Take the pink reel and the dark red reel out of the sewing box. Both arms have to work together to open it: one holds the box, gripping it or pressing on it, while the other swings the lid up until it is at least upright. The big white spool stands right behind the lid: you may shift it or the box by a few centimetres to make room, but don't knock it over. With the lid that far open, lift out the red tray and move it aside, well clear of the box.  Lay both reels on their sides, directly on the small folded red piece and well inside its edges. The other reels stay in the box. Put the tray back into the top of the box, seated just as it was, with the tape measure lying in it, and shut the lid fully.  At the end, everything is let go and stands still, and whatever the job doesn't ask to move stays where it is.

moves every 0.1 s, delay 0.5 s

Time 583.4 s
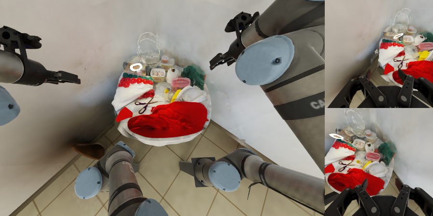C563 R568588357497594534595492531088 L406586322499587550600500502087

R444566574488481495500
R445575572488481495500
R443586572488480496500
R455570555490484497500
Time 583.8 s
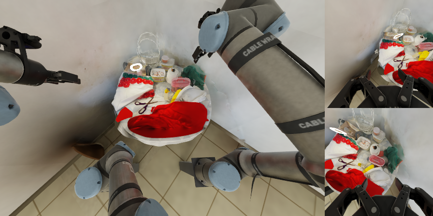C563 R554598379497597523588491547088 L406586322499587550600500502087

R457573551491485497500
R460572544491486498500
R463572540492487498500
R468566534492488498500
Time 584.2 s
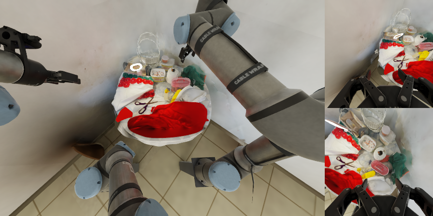C563 R542612395498599514580493560088 L406586322499587550600500502087

R476552525494491499500
R484535516496494499500
R490521509498496500500
R494511505
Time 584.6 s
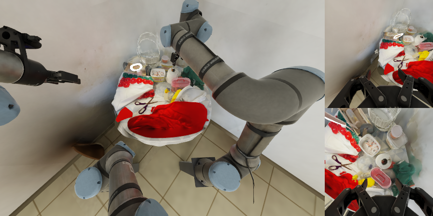C563 R530632409499600505570497571088 L406586322499587550600500502087

R497506502
R498503502
R498501501
hold
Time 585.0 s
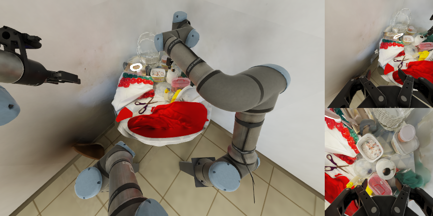C563 R525643415500600501565500576088 L406586322499587550600500502087

hold
hold
hold
hold
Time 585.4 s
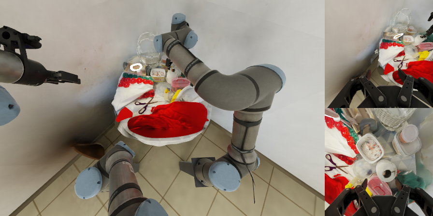C563 R524645416500600500564500577088 L406586322499587550600500502087

hold
R500506499500501500478
R500512499500501500478
R500516499500501500478
R500519498
R500520499499500500478
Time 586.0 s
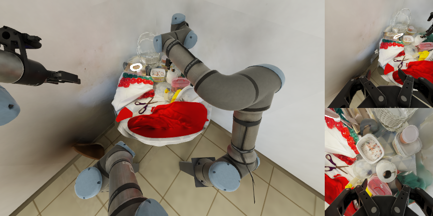C563 R524645416500600500564500577088 L406586322499587550600500502087

R500520499499500500485
R500516499499500500485
R501515499500500500485
R501514499
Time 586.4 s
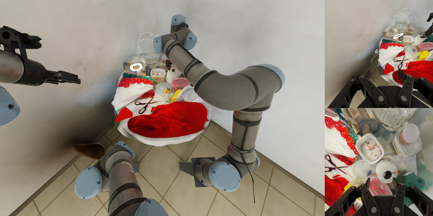C563 R524647416500600500564500577066 L406586322499587550600500502087

R501514499
R501514499
R501513499
R501511500
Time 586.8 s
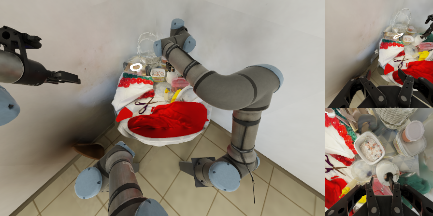C563 R524651416500600500564500577052 L406586322499587550600500502087

R501510500
R501510500
R501509499
R501509499
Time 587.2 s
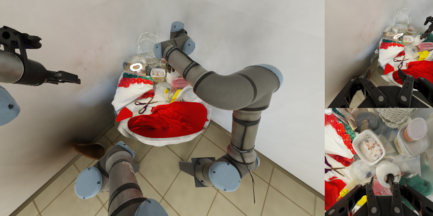C563 R524655415499600500564500577051 L406586322499587550600500502087

R501508499
R501508499
R501507500
R501507500
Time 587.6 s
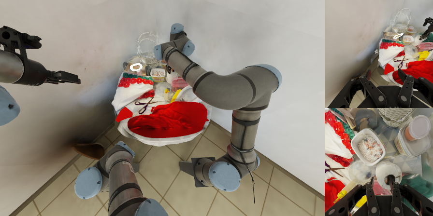C563 R524657416499600500564500577051 L406586322499587550600500502087

R501506500
R501506499
R501506499
R501506499
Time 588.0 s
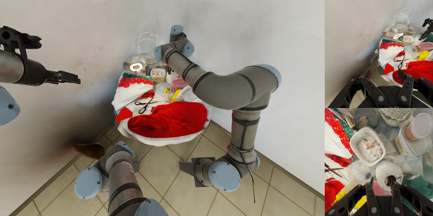C563 R524658415499600500564500577051 L406586322499587550600500502087

R501506499
R501505499
R501505500
R501505500
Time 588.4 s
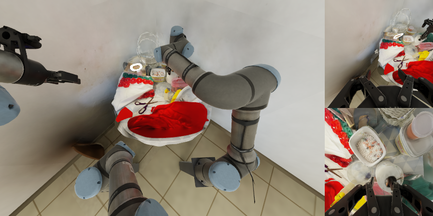C563 R524659415499600500564500577051 L406586322499587550600500502087

R501505500
R501504499
R501504499
R501503499499500499460
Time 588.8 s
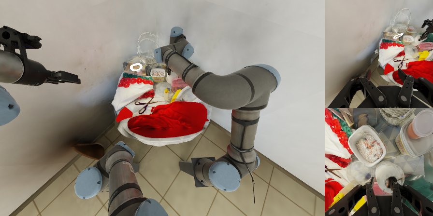C563 R524660415499600500564500577051 L406586322499587550600500502087

R501502499499500499460
R501502499499500499460
hold
R500501499500500500461
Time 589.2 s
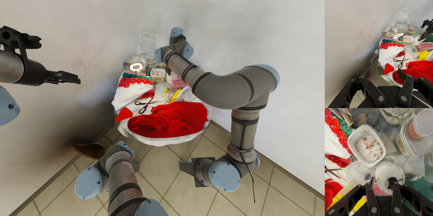C563 R524661415499600500564500577051 L406586322499587550600500502087

R500501499500500500462
R500501499500500500462
hold
hold
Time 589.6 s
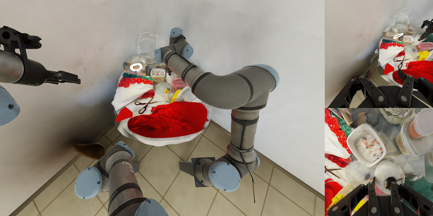C563 R524661416500600500564500577038 L406586322499587550600500502087

hold
hold
hold
hold
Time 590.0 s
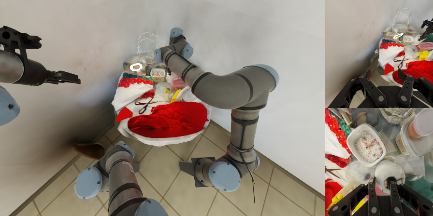C563 R524661416500600500564500577038 L406586322499587550600500502087

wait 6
R500499500
R500496501
R499496507
R498496513
R497497518500500500465
R498497517500500500466
R499498519500500500466
R499499520
R499499522
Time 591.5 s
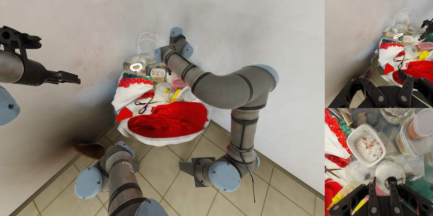C563 R524661416500600500564500577035 L406586322499587550600500502087

R499499518
R500502514
R500504510
R501504507
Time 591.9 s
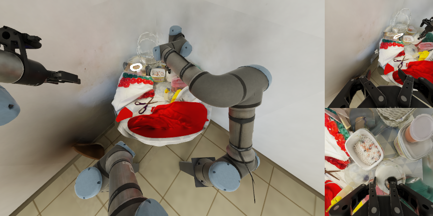C563 R523661421500600500564500577035 L406586322499587550600500502087

R501503505
R501503503500500500516
R502503502500500500516
R502502501500500500516
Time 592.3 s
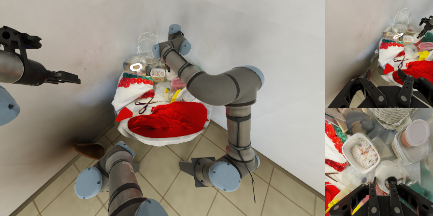C563 R522661425500600499564500577035 L406586322499587550600500502087

R502502500500500500516
R502502500500500500511
hold
hold
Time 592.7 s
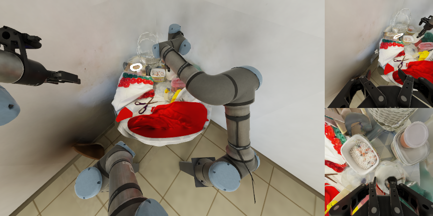C563 R522661426500600500564500577035 L406586322499587550600500502087

hold
hold
hold
R500498500
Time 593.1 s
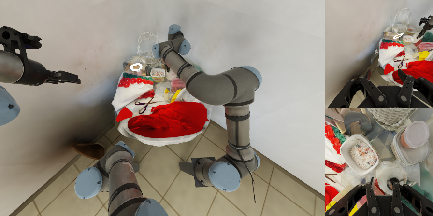C563 R522662426500600500564500577051 L406586322499587550600500502087

R500498500
R500486500
R500474500
R500453500500500500494
R499436501500500500494
R499446500500500500494
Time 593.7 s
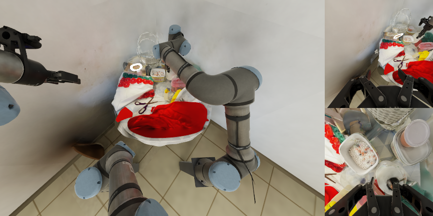C563 R523662426500600500564500577051 L406586322499587550600500502087

R499460500
R500477500
R500488500
R500494500
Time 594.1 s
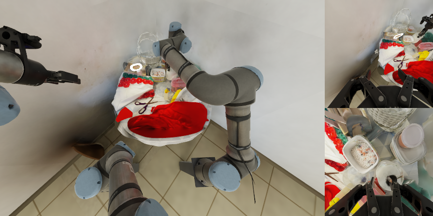C563 R523655426500600500564500577051 L406586322499587550600500502087

R500497500
hold
hold
hold
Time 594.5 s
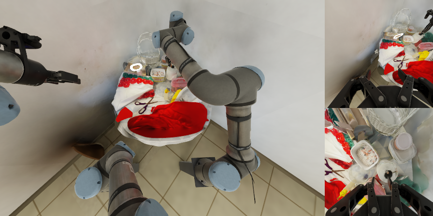C563 R523645426500600500564500577044 L406586322499587550600500502087

hold
hold
R501501498500502500500
R504503493500506500500
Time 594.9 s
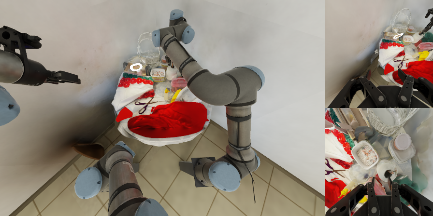C563 R523645426500600500564500577044 L406586322499587550600500502087

R509505484500513500500
R516507472500521500500
R523510460500529500500
R530514448500535500500
R536518437500540500500
R540522428500542500500
R542525422500543500500
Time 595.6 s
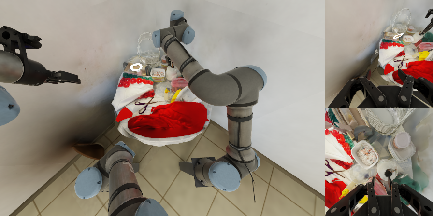C563 R524645423500600500569500573044 L406586322499587550600500502087

R542527421500542500500
R540526424500538500500
R535524433500532500500
R527519449500524500500
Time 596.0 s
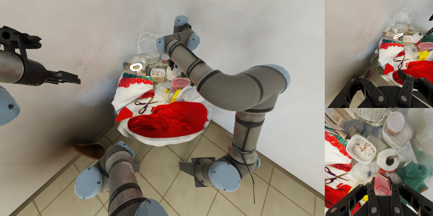C563 R531648411500600500587500549044 L406586322499587550600500502087

R518513466500516500500
R510508480500509500500
R505505489500505500500
R503503495
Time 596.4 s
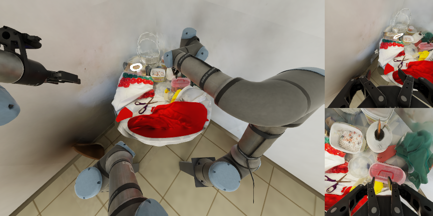C563 R541654392500600500598500518044 L406586322499587550600500502087

R501502497
R501501498
hold
hold
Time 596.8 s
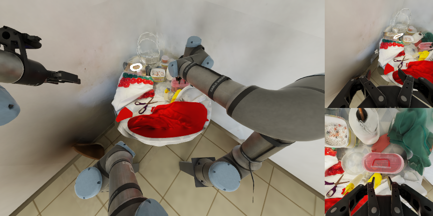C563 R545657385500600500600500505044 L406586322499587550600500502087

hold
hold
hold
L501500504500501500500
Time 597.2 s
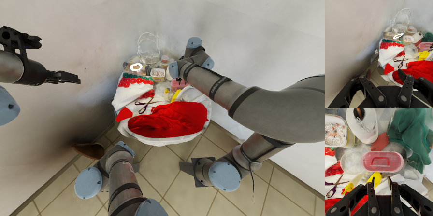C563 R545657384500600500600500504044 L406586322499587550600500502087

L503500516501505499500
L506501536503511498500
L513503559505519497500
L523508583507526496500
L538516605508533495500
L557526623510539494500
L550524600508532495500
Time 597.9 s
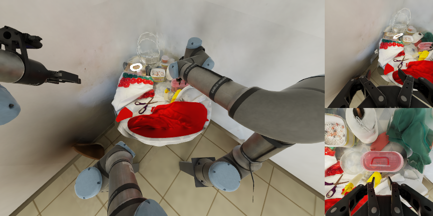C563 R545657384500600500600500504044 L407586324500586550600500500087

L569534607509535494500
L590547610510539492500
L577540587508531494500
L601555592509536492500
